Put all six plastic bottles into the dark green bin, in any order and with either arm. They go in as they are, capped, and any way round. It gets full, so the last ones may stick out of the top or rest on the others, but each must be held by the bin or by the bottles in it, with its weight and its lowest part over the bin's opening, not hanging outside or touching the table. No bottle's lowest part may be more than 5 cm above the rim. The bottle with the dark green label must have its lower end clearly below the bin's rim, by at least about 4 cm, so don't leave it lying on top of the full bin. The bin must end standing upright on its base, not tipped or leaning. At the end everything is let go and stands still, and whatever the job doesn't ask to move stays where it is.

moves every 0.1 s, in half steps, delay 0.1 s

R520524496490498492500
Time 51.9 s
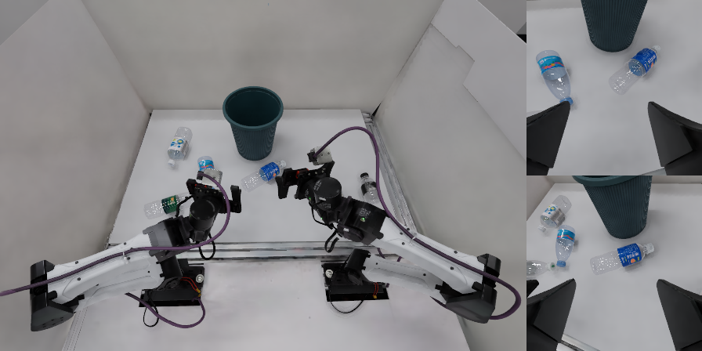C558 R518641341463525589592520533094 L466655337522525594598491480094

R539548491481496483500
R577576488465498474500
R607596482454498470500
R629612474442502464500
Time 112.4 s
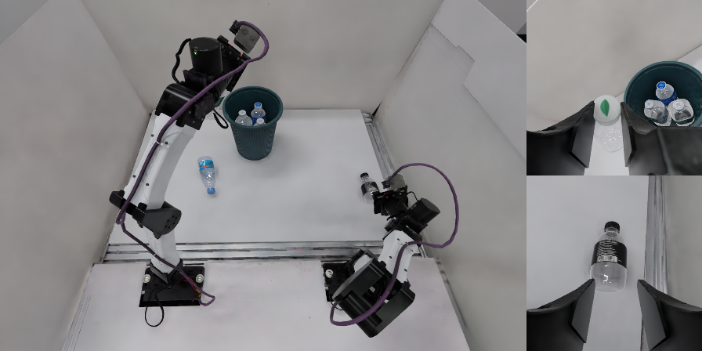C558 R604681344498537593594469514048 L474589397523514596583549473030

L495504497
L497504496
L497500496
L497494494
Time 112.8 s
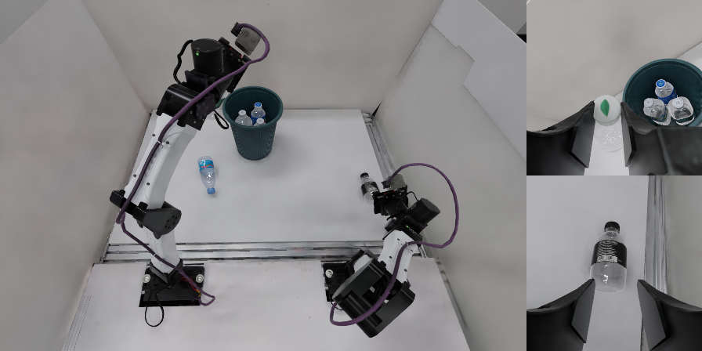C558 R604681344498537593594469514048 L474591397523516596582549472030

L495492495
L497492494
L504470497510502488507
L510448500518506474500
L525430505524512455500
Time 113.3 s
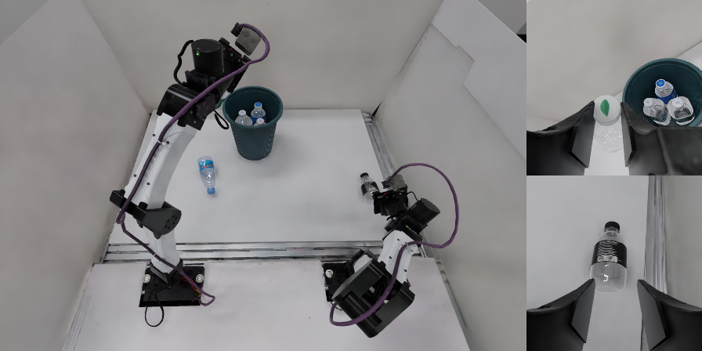C558 R604681344498537593594469514048 L474590397523515596583549472030

L538418509528518442500
L550438519521522439500
L554464527515524440500
L542516541500520455500
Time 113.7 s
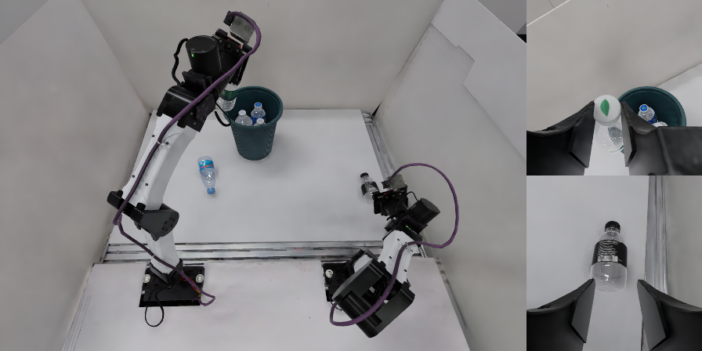C558 R604681344498537593594469514048 L481582399534498594590529468030

L533562555486516470500
L517580558476514480500
L510596563467516486500
L506614564461516487500
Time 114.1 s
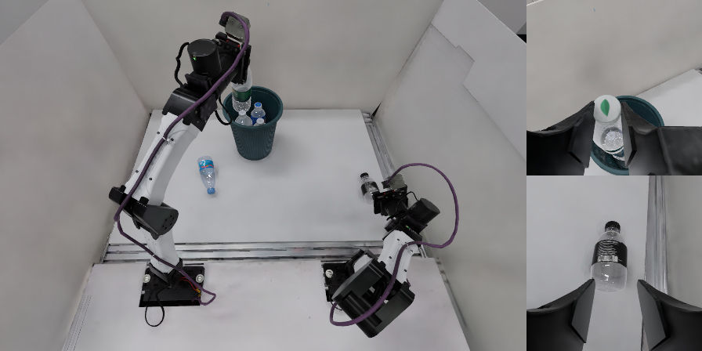C558 R604681344498537593594469514048 L483588403539500592591516461030

L500618557461518487500
L495610538469516487500
L495598525478512490500
L499594516486508492500
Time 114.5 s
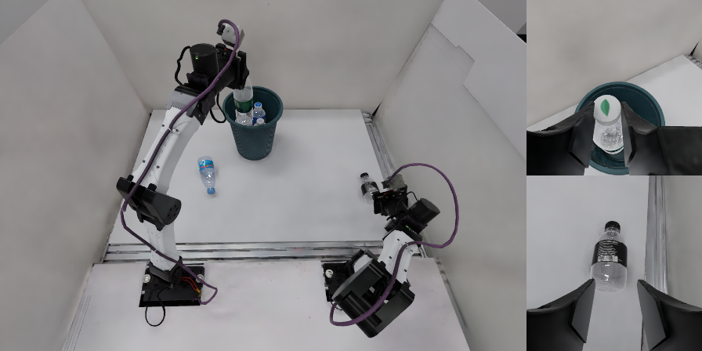C558 R604681344498537593594469514048 L481608412545516588589503454030

L499560506497506493500
L498526498508504490500
L494508499515502491500
L492518499515500491500
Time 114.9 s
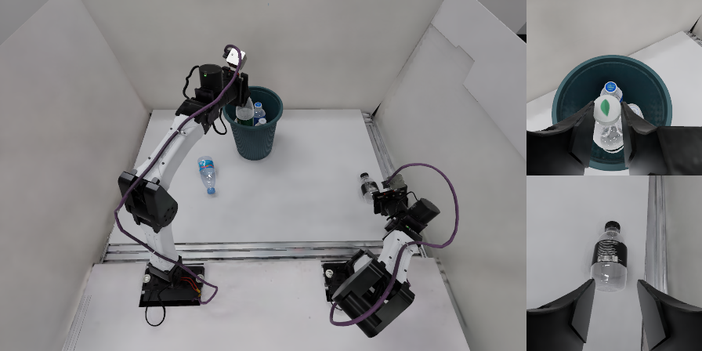C558 R604681344498537593594469514048 L482623412548522585587499451030

L494532503513498494500
L495546507511498494500
L496550509509498494500
L496548509509498494500
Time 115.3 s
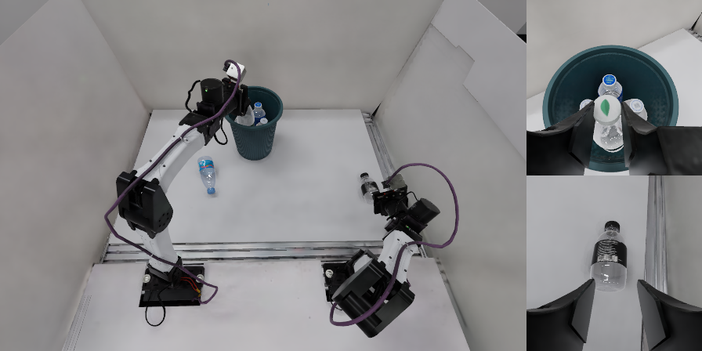C558 R604681344498537593594469514048 L482632411548521585587499451030

L495544507509498494500
L495532505507498497500
L495526505506498497500
L495508505506498497500
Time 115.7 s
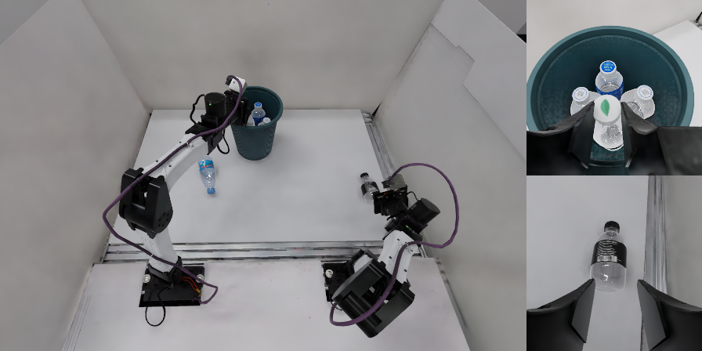C558 R604681344498537593594469514048 L482642411548521585587499451030

L495500505
L495496505
L494494503
L494494503
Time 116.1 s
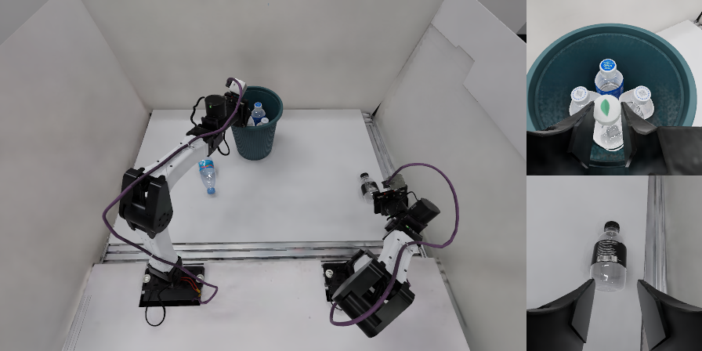C558 R604681344498537593594469514048 L482643411548520585587499451030

L494496503
L494494503
L494492503
L496492503
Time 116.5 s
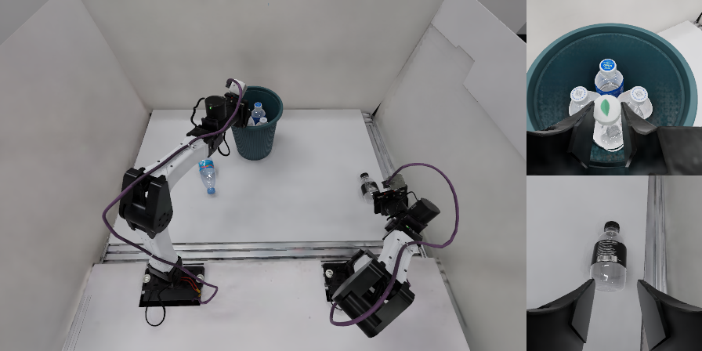C558 R604681344498537593594469514048 L482643411548519586587499451030

L496494503
L496496501
L496496501
hold
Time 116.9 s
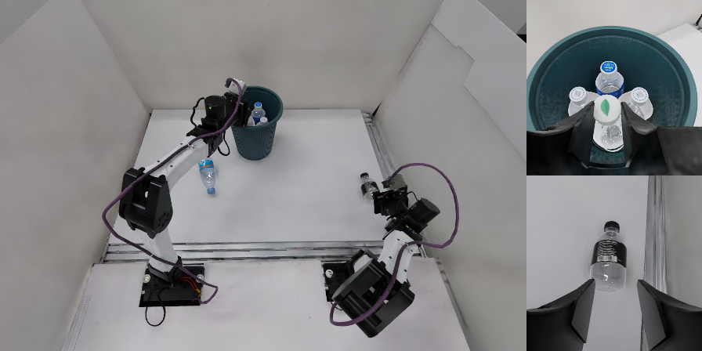C558 R604681344498537593594469514048 L482643412548518586587499452030

hold
hold
hold
hold
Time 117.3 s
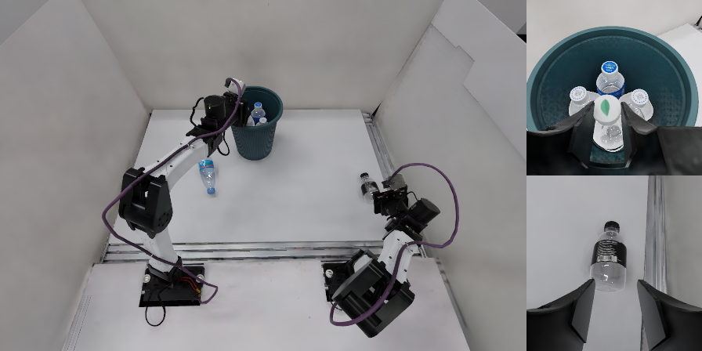C558 R604681344498537593594469514048 L481643412548518586588499452030

L500500500500500500522
L500502500500500500522
L500502500500500500517
hold
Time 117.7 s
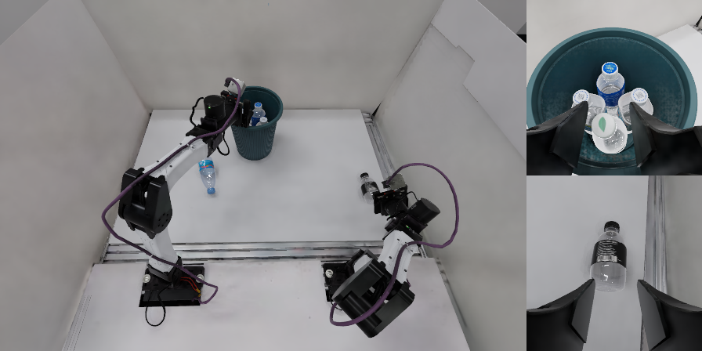C558 R604681344498537593594469514048 L481642412548517586588499452052

L500504500
L500504500
L500504500
L500504500
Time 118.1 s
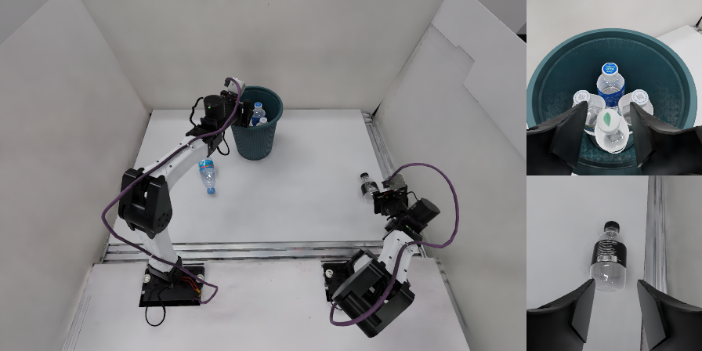C558 R604681344498537593594469514048 L481642412548517586588499452052

L500504500
L500504500
L500504500
L500504500
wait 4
L492494487490500502500
L481486475482498503500
L453480454466492502500
L427466438453486499500
L398472423440476495500
L380492411427470491500
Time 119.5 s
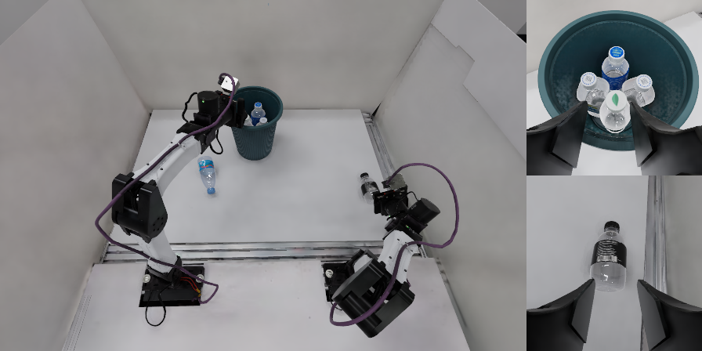C558 R604681344498537593594469514048 L474640407543530585590493457052

L380550412415466491500
L391598419407466493500
L406642434399470494500
L419664446395472495500
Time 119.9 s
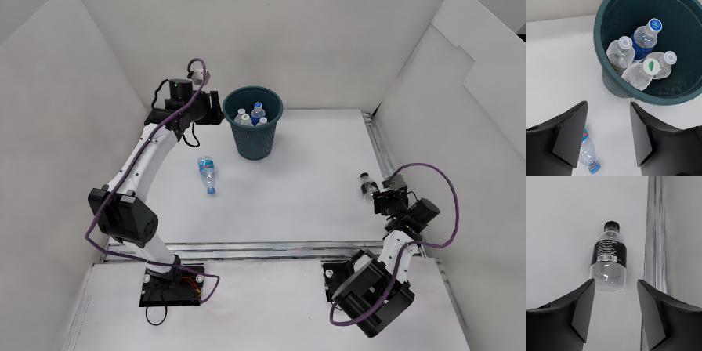C558 R604681344498537593594469514048 L454639398530553579595479479052

L431680458397476493500
L438686452401478492500
L449656446409482491500
L460620448419486491500
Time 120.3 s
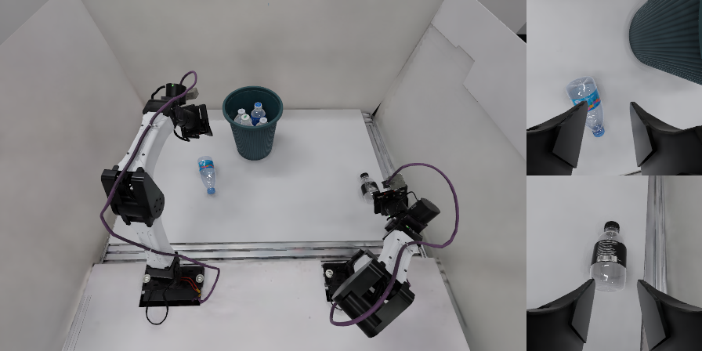C558 R604681344498537593594469514048 L439666394520585549596473507052

L472576460429490493500
L481554463436494496500
L489542461442496496500
L493540452445498498500
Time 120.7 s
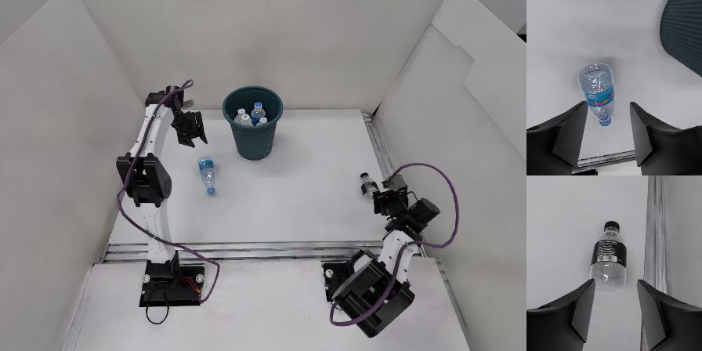C558 R604681344498537593594469514048 L434673396519593532595474518052

L494544444449498497500
L494548446453498499500
L498546443459500497500
L501536451467500498500
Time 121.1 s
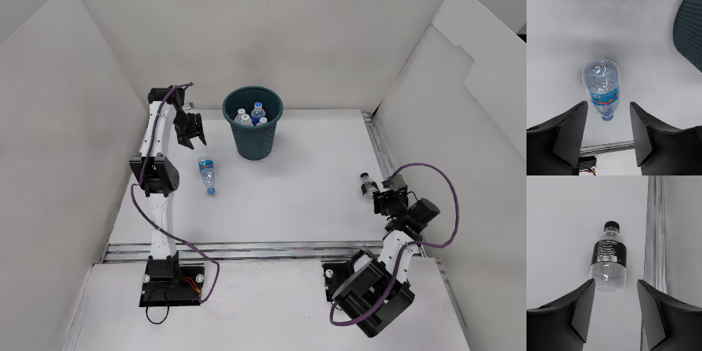C558 R604681344498537593594469514048 L432678396519596520595477523052

L504526457475500497500
L506520464479502498500
L506516468481502497500
L506500477489502498500
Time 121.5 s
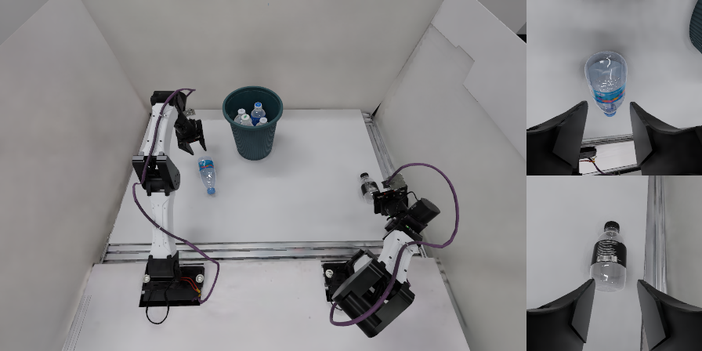C558 R604681344498537593594469514048 L431682392519598511595479525052

L507500480489502498500
L506504479489502498500
L506502479489502498500
L505510481489500498500
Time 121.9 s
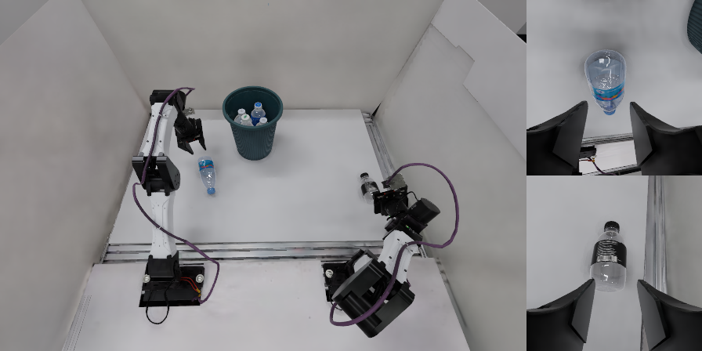C558 R604681344498537593594469514048 L431680392519598512595479525052

L505510485489500498500
L504508489494500499500
L503506495
L502506498
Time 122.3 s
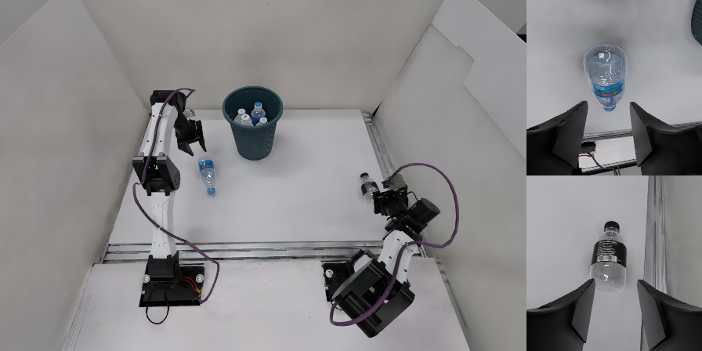C558 R604681344498537593594469514048 L432681390520598508594479525052

hold
hold
hold
hold
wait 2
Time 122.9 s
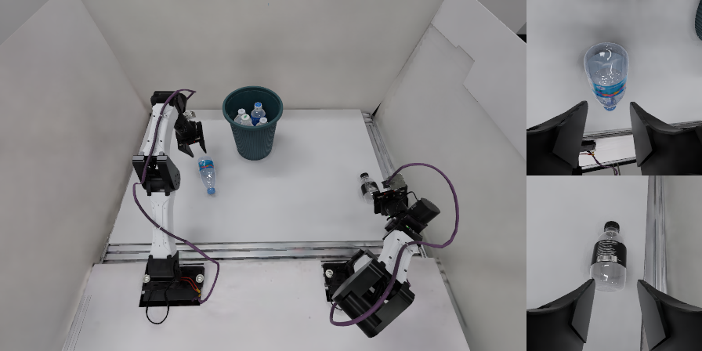C558 R604681344498537593594469514048 L432682390520598506594479526052

L501496504
L501496504
L499496504
L499504508504500499540
L502512512506500499540
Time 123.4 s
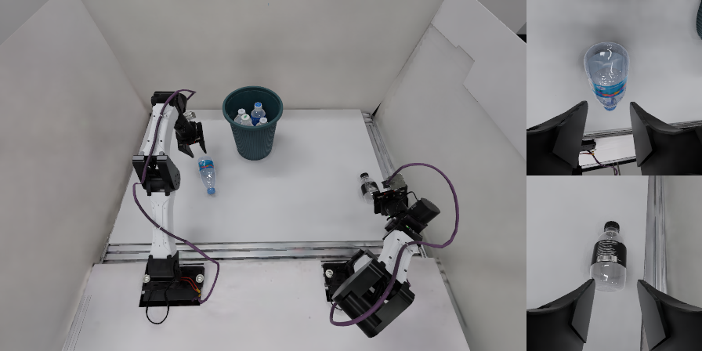C558 R604681344498537593594469514048 L432682389520598506594479526058

L504524511506500499530
L506522511508500501500
L509518515514498499500
L510518519516498499500
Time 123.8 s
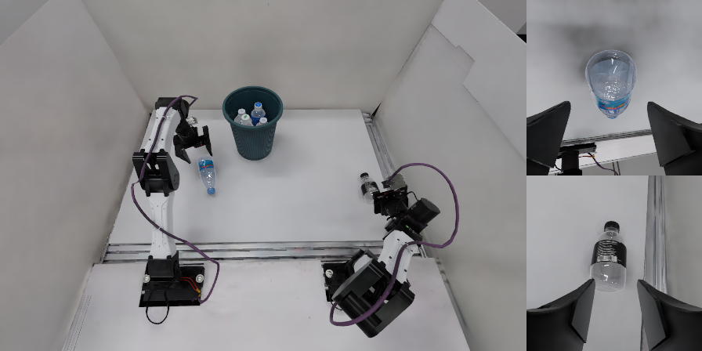C558 R604681344498537593594469514048 L432690389520598503594480527093

L513528518514498499500
L514536522514498499500
L513544518510498500500
L513544516510498500500
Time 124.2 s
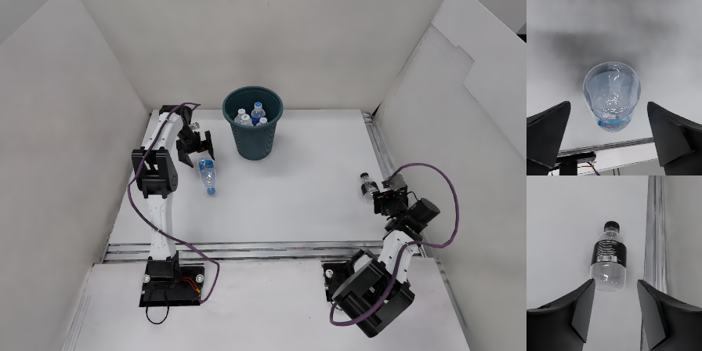C558 R604681344498537593594469514048 L433697388520598504594480527093

L511530516510500500500
L509520515508500501500
L507502515508500501500
L504494511506498501500
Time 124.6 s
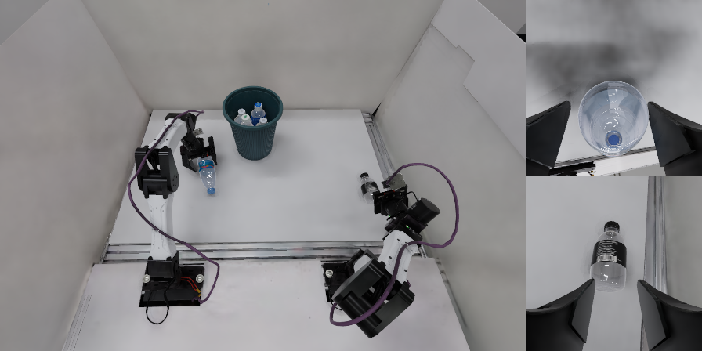C558 R604681344498537593594469514048 L434704388520598504594480526093

L503492506
L503492504
L502492502
L502492502
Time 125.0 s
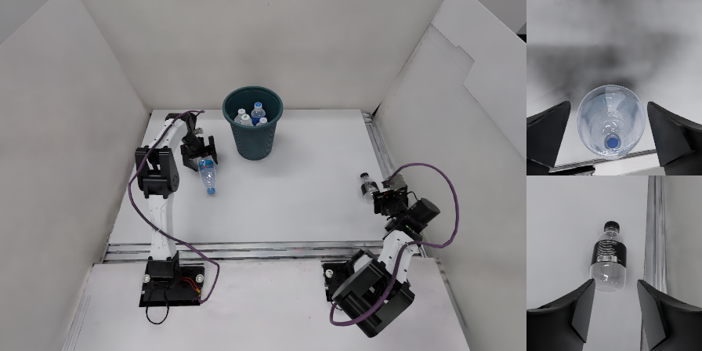C558 R604681344498537593594469514048 L435705389520598506594479526093

L500492502
L500492502
L498492502
L498492502
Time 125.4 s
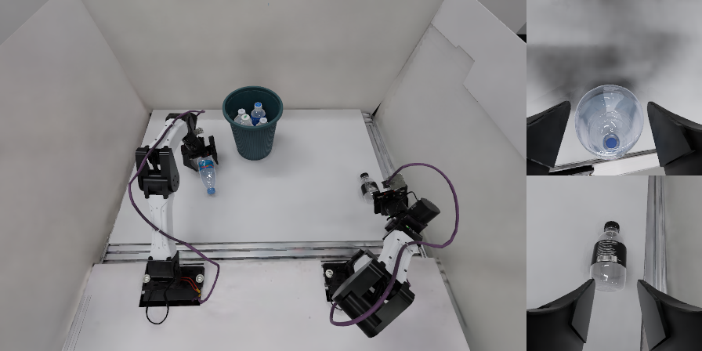C558 R604681344498537593594469514048 L435705389520598506594479527093

L498494502
L498494502
L498496502
hold
hold
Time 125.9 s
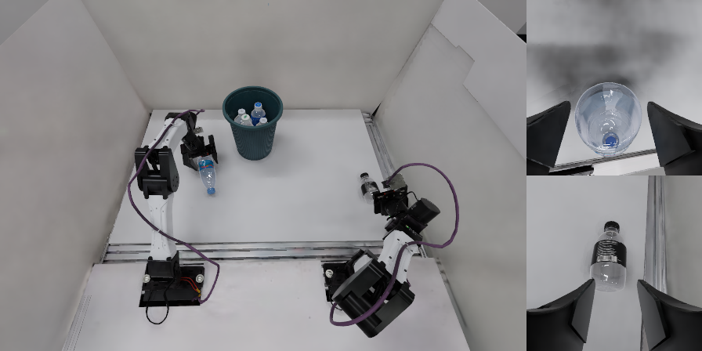C558 R604681344498537593594469514048 L435704389520598507594479527093

hold
L500502500500500500494
L500500500500500500494
L500502500500500498488
L500502500500500498488
L500500500500500500488
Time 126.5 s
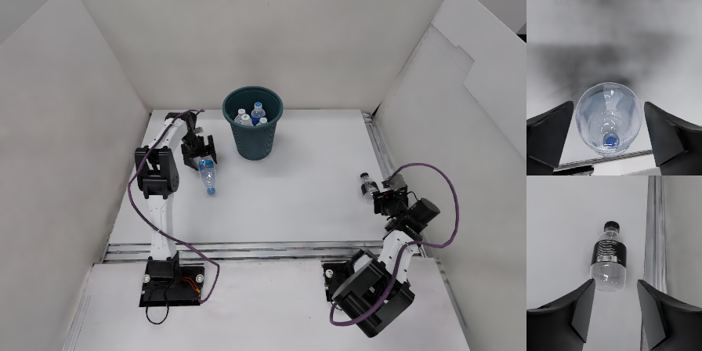C558 R604681344498537593594469514048 L435704389519598507594479527082

L500500500500500500488
L500500500500500498488
L500500500500500500488
L500500500500500500488
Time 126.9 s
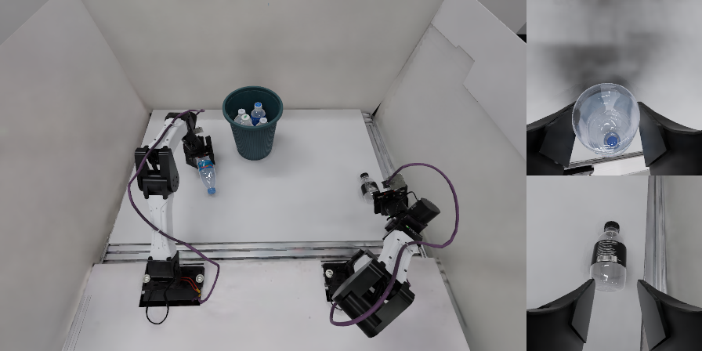C558 R604681344498537593594469514048 L435704389519598507594479527065

L500500500500500500488
L500500500500500500488
L500500500500500500488
L500500500500500500494
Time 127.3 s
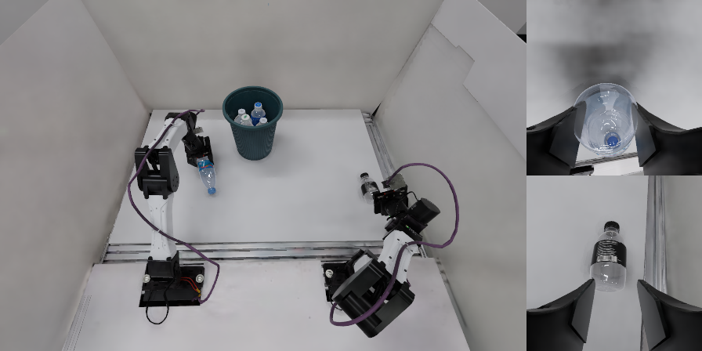C558 R604681344498537593594469514048 L435704389519598507594479527056

L500500500500500500494
L500500500500500500494
L500502500500500500504
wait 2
L500480500502500498500
L502458500
L505418513514502497500
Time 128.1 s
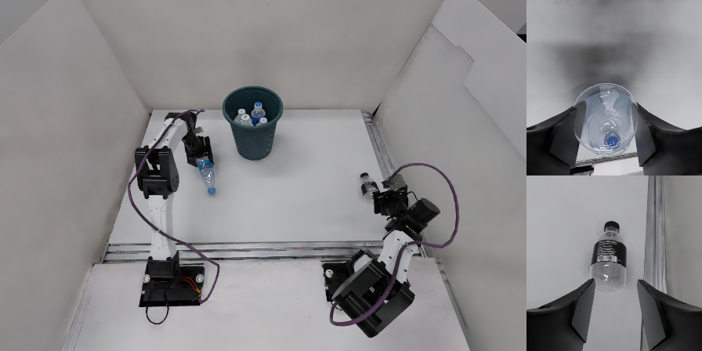C558 R604681344498537593594469514048 L435703389519598507594479527056

L509378527526502497500
L512342541540504497500
L515320546550504495500
L517314550558506495500
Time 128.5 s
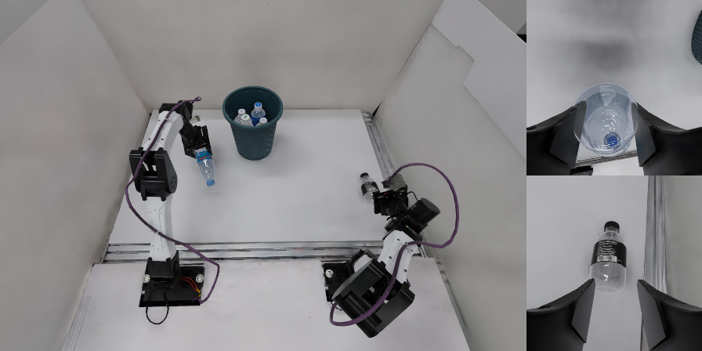C558 R604681344498537593594469514048 L435688395520596521594476523056

L521320547558508495500
L523326545561510499500
L524326552565512500500
L523334549567512502500
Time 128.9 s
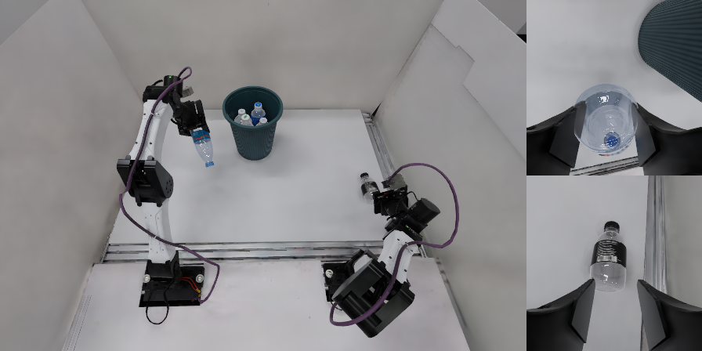C558 R604681344498537593594469514048 L437660402521586547594469513056

L522332551570512503500
L519346545566512506500
L517354546564510506500
L514376540556508506500
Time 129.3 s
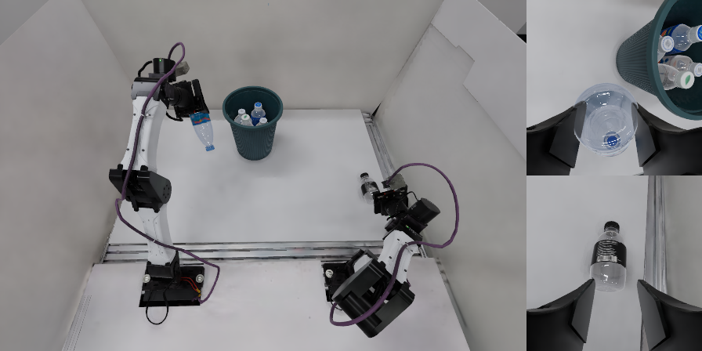C558 R604681344498537593594469514048 L441639406524569568595467500056

L511394537550506507500
L510414531540504507500
L507426527534504506500
L504444524527502505500
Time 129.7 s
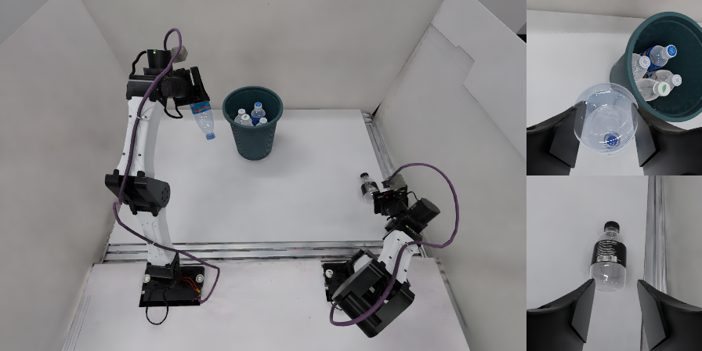C558 R604681344498537593594469514048 L443628408526557578595469491056

L500458522521502504500
L500470520517500503500
L499476516515500503500
L499476516515500503500
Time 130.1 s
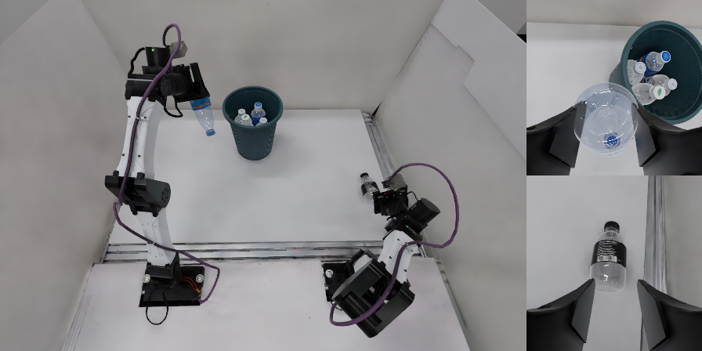C558 R604681344498537593594469514048 L444624409526554580595470489056

L499476516513500504500
L500480512511500502500
L499486508507500503500
L499492508
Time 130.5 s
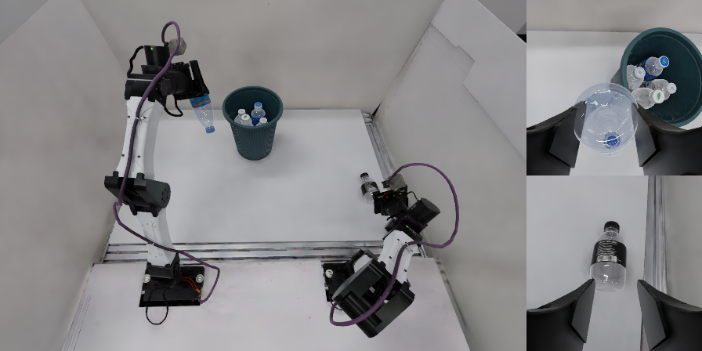C558 R604681344498537593594469514048 L444622411526551582595472488056

L499496504
L501502504
L501512504
L501516504
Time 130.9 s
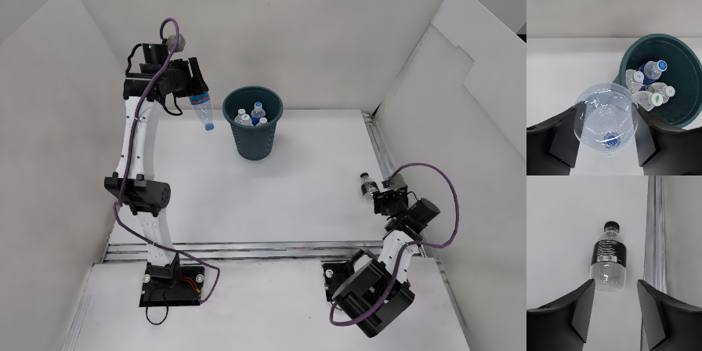C558 R604681344498537593594469514048 L443619411525548584595473487056

L501514504
L501514504
L501514504
L501514504
L500510502
L500504500
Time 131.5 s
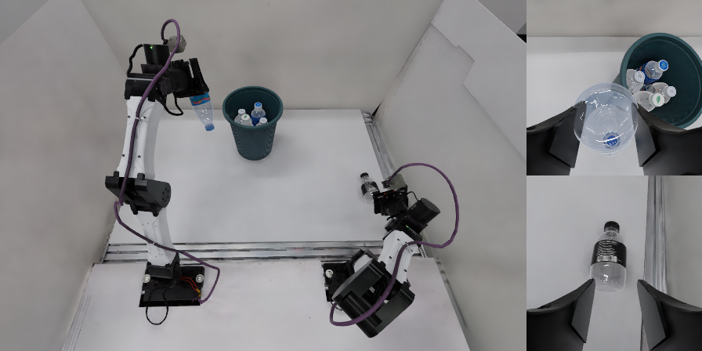C558 R604681344498537593594469514048 L443621411525549583595473487056

hold
hold
L499502496
L499504496
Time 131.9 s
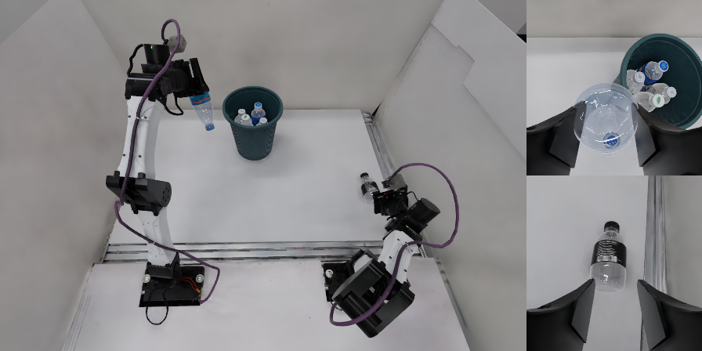C558 R604681344498537593594469514048 L444621412525549583595473487056

L499504496
hold
hold
R505504503500502500532 L507474507513504504507
R508510509502506502532 L513448518528506507500
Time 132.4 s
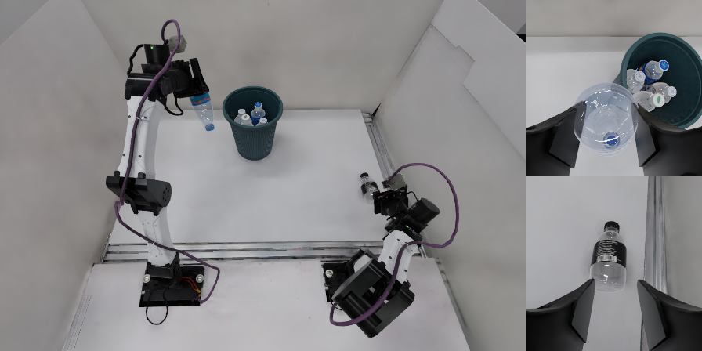C558 R604681344498537593594469514053 L444621412525549583595473487056

R508518513503508504523 L532406531549510513500
R509528515501510506500 L546366540568512516500
R503538514499508508500 L575352545578516514500
R502540512499508508500 L597348549583516511500
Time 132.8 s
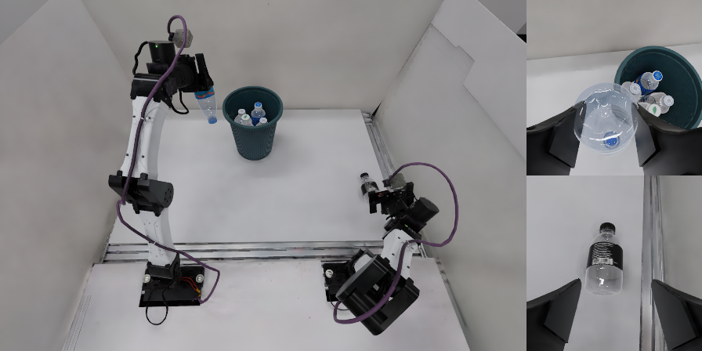C558 R606683346500536593595470511081 L451612417529534589595482476056

R502538512501508506500 L619382547575518508500
R502536512501508506500 L633422547564518506500
R502534512501506504500 L625488546542516506500
R502532512503506504500 L611542549522514508500
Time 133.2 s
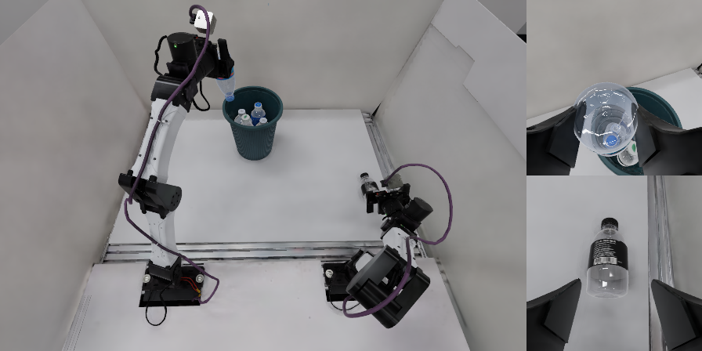C558 R606688347501537593596473510081 L469599420539509592592494462056

R502530512502506502500 L581576544506510509500
R500530510 L564584537496508509500
R502528510 L546582530493506507500
R502528510 L541578525493504507500
